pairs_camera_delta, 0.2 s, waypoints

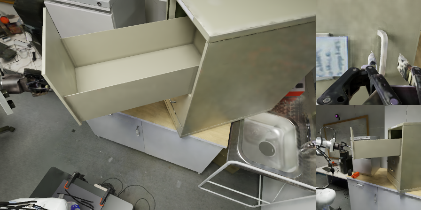R -405 -88 747, 92 -9 39, -26 60 76, 44. Camera 1115, 2 -56 -83

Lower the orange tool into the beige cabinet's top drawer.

position x=-10 y=+1 z=-7 rotation rx=+0.1 ry=-0.2 rz=+0.1
